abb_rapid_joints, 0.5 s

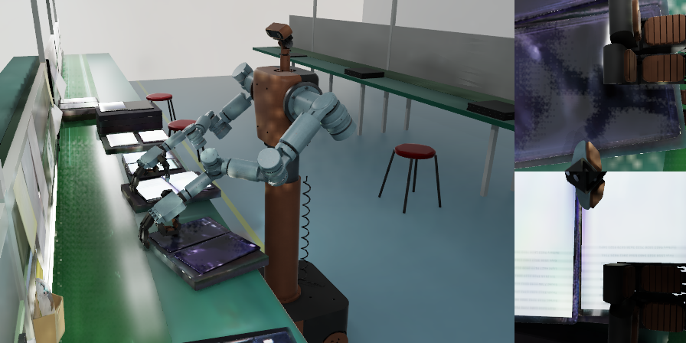R joints 135 -70 15 80 -10 -50 -103, 496 -237 66, -43 9 -90, -86 27 44, 125, tips -75 -59 118, -124 -201 94, -100 -216 87, -14 -82 62, 5 -92 52. L joints -140 -78 -32 68 7 -58 114, 554 211 52, -41 -16 -90, 78 45 -43, 117, tips -78 60 117, -108 193 102, -81 201 101, -12 83 62, 8 92 54. Torso joints 137. Base. Camera 860 1808 858, -36 -87 -34, -93 38 0
T_ROB_R: MoveAbsJ [135.3,-70.2,14.8,80.3,-9.6,-50.0,-103.4], vmax, fine, tool0;
T_ROB_R: g_MoveTo 124.7;
T_ROB_R: Set_thumb [-75.4,-59.0,117.7];
T_ROB_R: Set_index [-123.6,-201.2,94.4];
T_ROB_R: Set_middle [-99.7,-215.9,87.4];
T_ROB_R: Set_ring [-14.2,-81.9,62.1];
T_ROB_R: Set_little [5.5,-91.7,52.3];
T_ROB_L: MoveAbsJ [-139.6,-78.5,-32.0,68.5,7.1,-57.8,114.5], vmax, fine, tool0;
T_ROB_L: g_MoveTo 116.6;
T_ROB_L: Set_thumb [-78.4,59.7,116.7];
T_ROB_L: Set_index [-108.5,193.4,101.5];
T_ROB_L: Set_middle [-81.2,200.8,100.6];
T_ROB_L: Set_ring [-12.1,82.9,61.9];
T_ROB_L: Set_little [8.4,92.1,54.0];
Set_torso [137.3];
Set_base [0.0,0.0,0.0];

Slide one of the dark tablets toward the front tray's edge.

T_ROB_R: MoveAbsJ [128.5,-66.2,15.4,93.0,-14.6,-57.6,-102.8], vmax, fine, tool0;
T_ROB_R: g_MoveTo 113.1;
T_ROB_R: Set_thumb [-75.4,-59.4,117.5];
T_ROB_R: Set_index [-125.9,-204.6,90.7];
T_ROB_R: Set_middle [-101.6,-218.6,84.2];
T_ROB_R: Set_ring [-14.2,-81.6,61.6];
T_ROB_R: Set_little [5.5,-91.9,52.8];
T_ROB_L: MoveAbsJ [-136.3,-79.2,-28.7,78.8,10.8,-67.7,111.2], vmax, fine, tool0;
T_ROB_L: g_MoveTo 113.0;
T_ROB_L: Set_thumb [-78.3,59.0,117.0];
T_ROB_L: Set_index [-107.5,191.6,102.7];
T_ROB_L: Set_middle [-81.8,202.2,99.8];
T_ROB_L: Set_little [8.3,92.0,53.7];
